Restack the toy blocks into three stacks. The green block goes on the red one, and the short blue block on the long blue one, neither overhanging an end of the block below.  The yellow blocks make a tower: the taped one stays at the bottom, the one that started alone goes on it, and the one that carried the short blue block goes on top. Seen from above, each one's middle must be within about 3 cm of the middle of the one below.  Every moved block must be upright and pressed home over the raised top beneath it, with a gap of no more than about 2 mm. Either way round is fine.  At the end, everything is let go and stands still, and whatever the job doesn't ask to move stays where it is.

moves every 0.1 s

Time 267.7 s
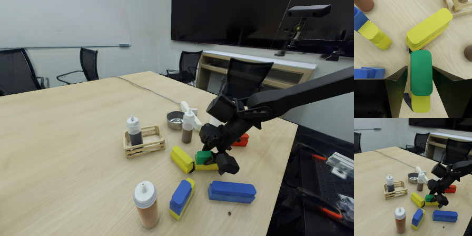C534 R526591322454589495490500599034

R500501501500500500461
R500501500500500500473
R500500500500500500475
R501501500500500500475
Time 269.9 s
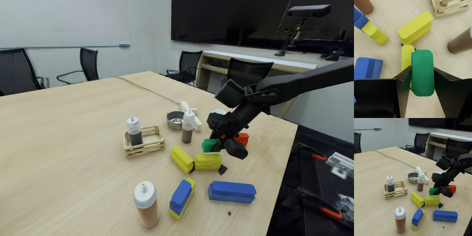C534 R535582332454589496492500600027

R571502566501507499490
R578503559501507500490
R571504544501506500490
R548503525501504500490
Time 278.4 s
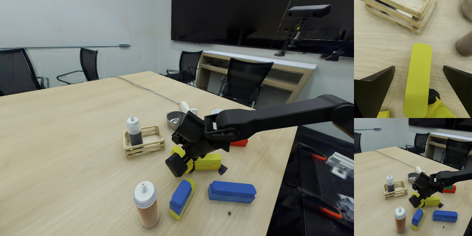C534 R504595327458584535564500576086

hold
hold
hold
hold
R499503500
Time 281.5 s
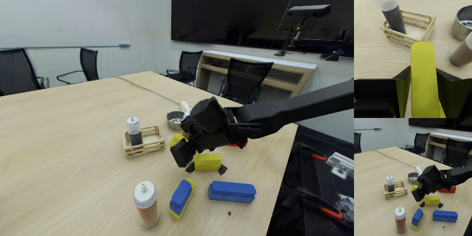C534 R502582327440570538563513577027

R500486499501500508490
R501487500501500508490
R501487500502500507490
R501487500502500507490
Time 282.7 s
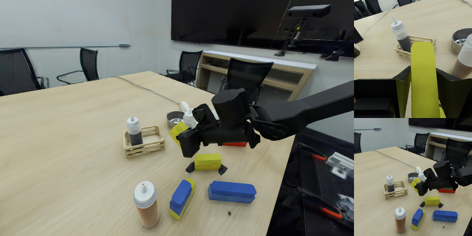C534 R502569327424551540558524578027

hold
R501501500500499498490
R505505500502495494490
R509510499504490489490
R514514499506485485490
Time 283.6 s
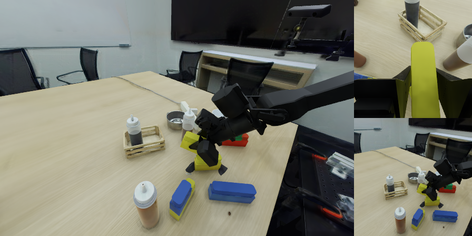C534 R514577326435574518526500597027

R529513492501475485490
R528510491500477488490
R525507491500480490490
R518504492500485493490
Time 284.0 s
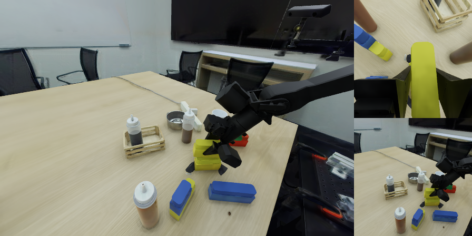C534 R525580323444583499496498600027

R512502496500491496490
R505501498499496499490
hold
hold
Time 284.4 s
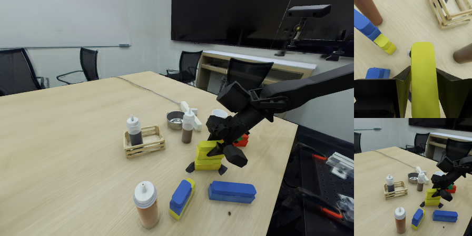C534 R527581322446584496491499600027

hold
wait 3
R500503500
R499506500
R500508500
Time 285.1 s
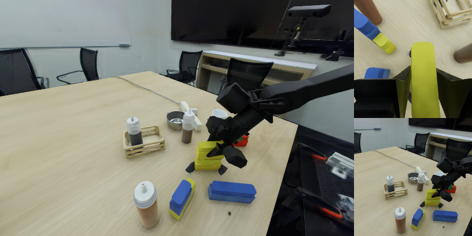C534 R527582322446584496491499600027

R500508500
R500507500
R500506500
R500506500
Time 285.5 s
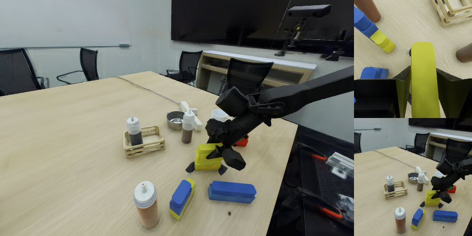C534 R527584322446584496491499600027

R500507500
R500505500
R500506500
R501506499
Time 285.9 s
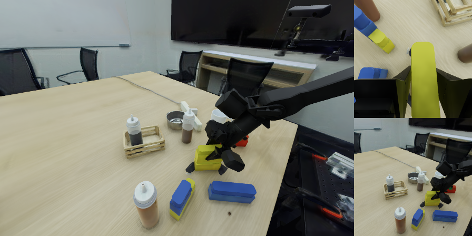C534 R527586322446584495490499600027

R501506499
R500505500
R501506500
R501507500
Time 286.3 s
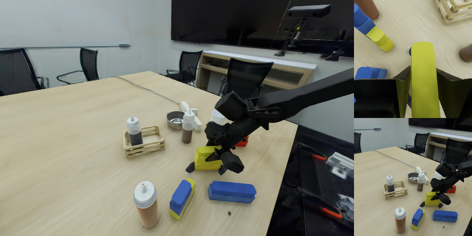C534 R527588322446584495490499600027

R501506500
R500506500
R500503500
R500501500
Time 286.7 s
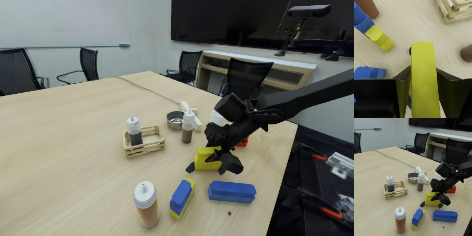C534 R527588322445584496490499600027

R501501500
hold
R501502500
R501502500
R501502500
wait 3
R500500500500500499530
R500500500500500499530
R500500500500500500528
R499498500500500501507
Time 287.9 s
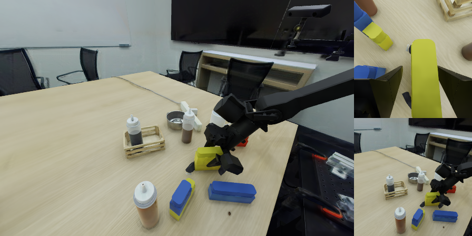C534 R527589322447584496491499600057

R499497500
R500497500
R500496500
R500494500
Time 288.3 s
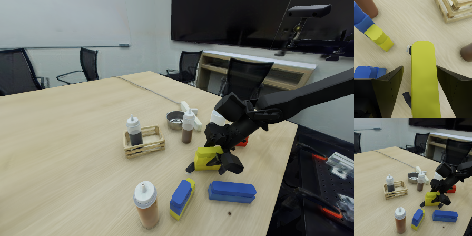C534 R527588322446584496491499600056

R500490500
R500486500
R500484500500500500531
R500484500500500500531
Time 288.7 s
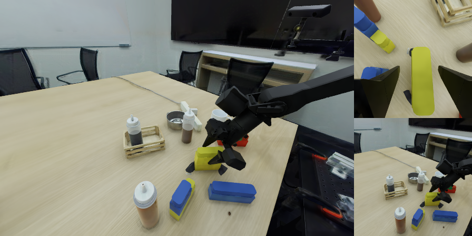C534 R527584322446584496491499600069

R500484500500500500518
R500485500
R499485499
R499486497
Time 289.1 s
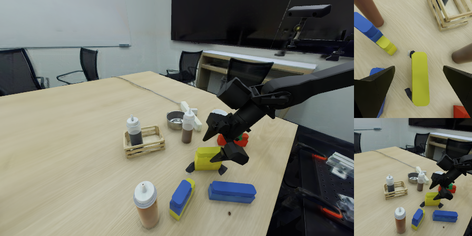C534 R527578322447584495490499600086

R497487495
R495488493
R497493495
R499497498
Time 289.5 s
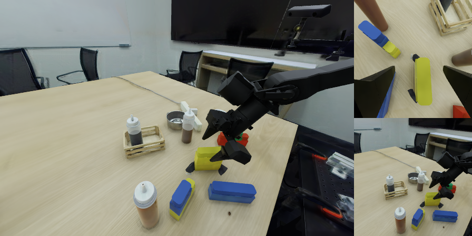C534 R525574319447584495490499599086

hold
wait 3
R494499492500496501500
R481499473500486501500
R468500449500475501500
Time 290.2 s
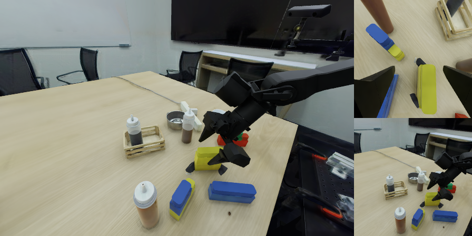C534 R520574313446584489479499598086

R464501434500468502500
R471501437499470502500
R482501455499479502500
R493501481499491501500
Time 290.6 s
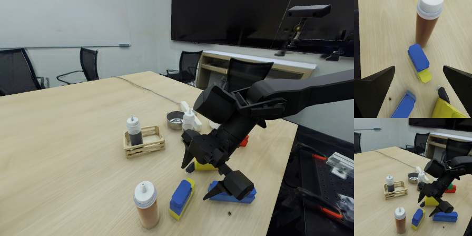C534 R511574292452582470446500584086

R498501497
hold
hold
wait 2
R491511495
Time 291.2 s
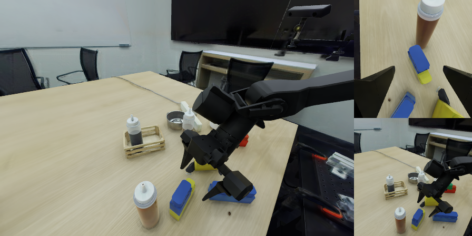C534 R510574292451582469446500584086

R476534486
R473541483
R486525490
R497506498
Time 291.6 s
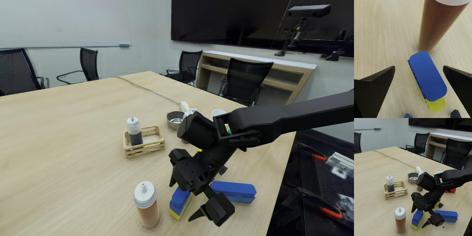C534 R503587286452582469445500584086

R499499502
hold
hold
hold
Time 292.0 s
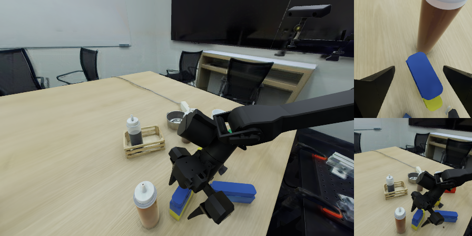C534 R503586287452582469446500584086

hold
R500503499
R498505499
R498504500
R499503500
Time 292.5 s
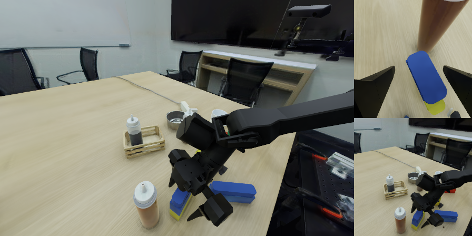C534 R503588287452582469446500584086

R498502500
R499502500500500500460
R499501501500500500460
R500500501500500500460
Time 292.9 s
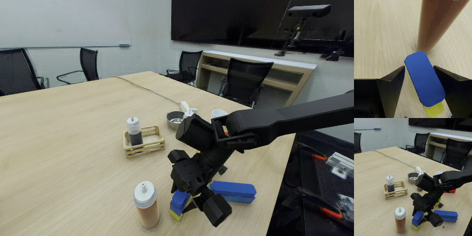C534 R502589287452582469446500584041

R500499500500500500460
R500500500500500500469
R500500500500500500472
R500500500500500500473
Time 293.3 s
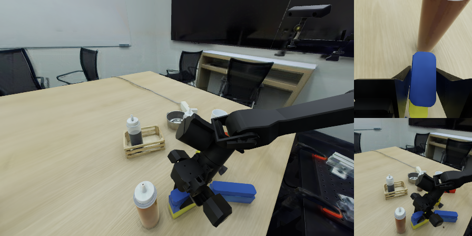C534 R502588286452582469446500584028

R500500500500500500473
R500500500500500500473
R500496500
R500493500
R500490500
R500490500
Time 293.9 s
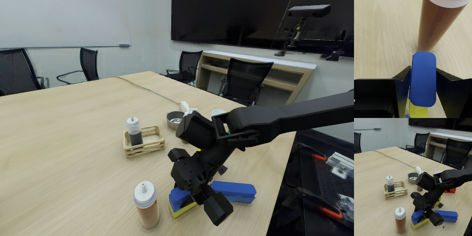C534 R503586286452582469446500584028

R500489500
R499489500
R499493500
R499497500
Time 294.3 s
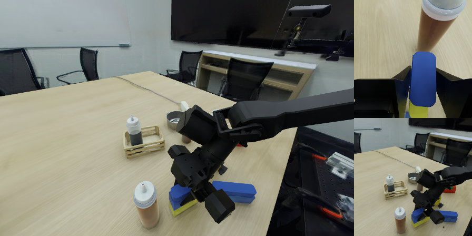C534 R503584286452582469446500584028

hold
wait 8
R505482516500505500490
R520445550500515500490
R536416575500523500490
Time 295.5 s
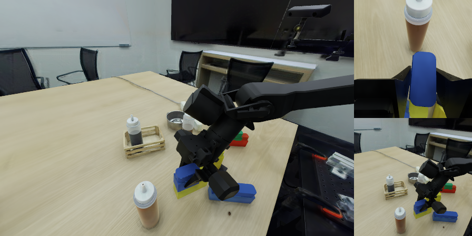C534 R505576293450582473452500588028

R537426564500520501490
R521466529500510500490
R505495504
R500503498
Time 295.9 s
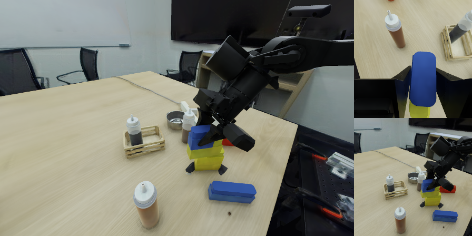C534 R513556310446582483469499595028

hold
hold
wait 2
R502501504500501500490
R509505512500504500490
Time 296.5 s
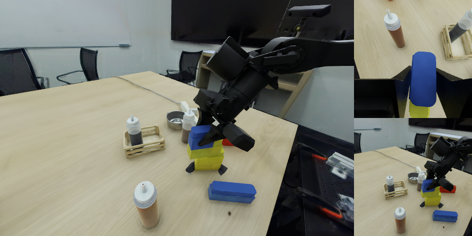C534 R514556310446582483469499595028

R516511522500508500490
R522514527500510500490
R522514525500509500490
R517510516499506500490
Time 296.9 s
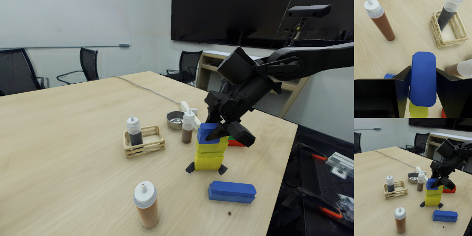C534 R522561321444582490481499598028

R508505507
R502501501
hold
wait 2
R499503500
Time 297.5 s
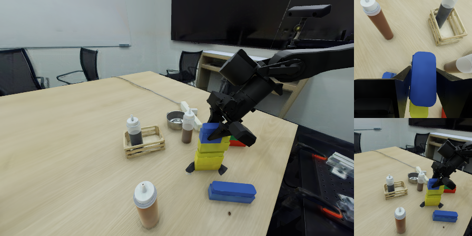C534 R523562322444582490483500599028

R499507499
R499509499
R500509500
R500507501
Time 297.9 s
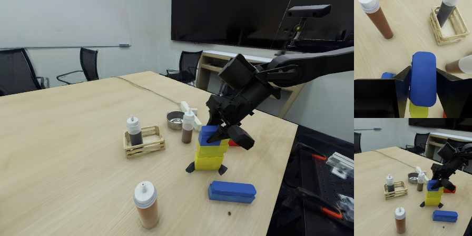C534 R523564321443582490483500599028

R500506500
R500506500
R500507500
R500506500
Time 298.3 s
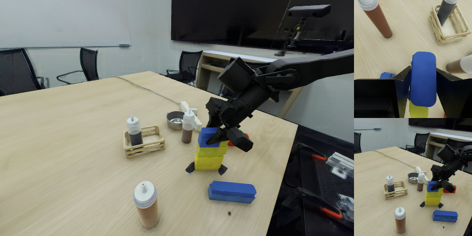C534 R523566321443582490483500599028

R500506500
R500506500
R500506500
R500506500
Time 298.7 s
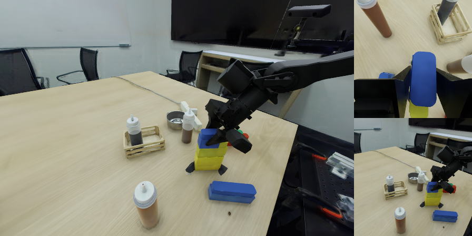C534 R523567321443582490483500599028

R500507500
R501508500
R501507500
R500506500
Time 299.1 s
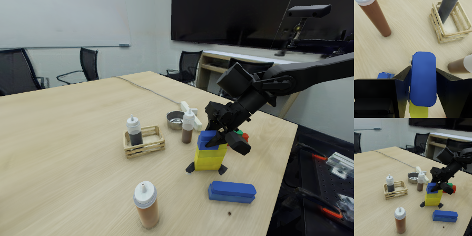C534 R523569321443582490483500599028

R500504499
R500501500
hold
hold
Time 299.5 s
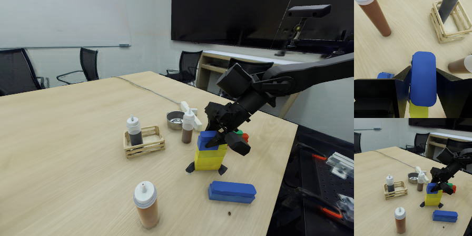C534 R523569321443582490483500599028

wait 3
R501498500
R501495500
R500492500
R500490499
R499488499
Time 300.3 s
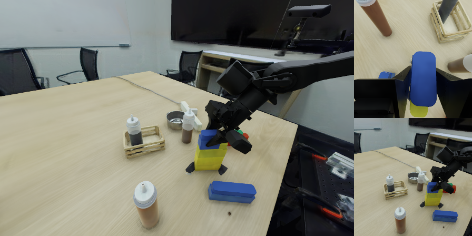C534 R523568321444582490483500599028

R500487500
R501486498
R502485496
R504487493
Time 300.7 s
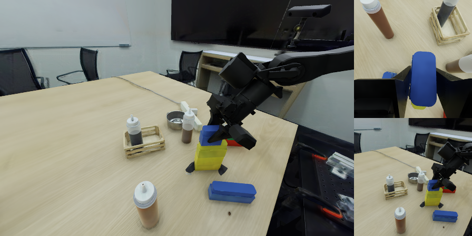C534 R524563321444582490483500598028

R505489492
R505489492
R505490492
R506490492
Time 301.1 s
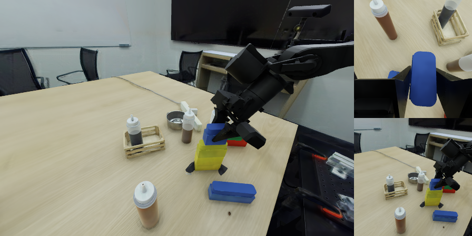C534 R525559318444582490483500598028

R506489492
R503492495
R501497499
hold
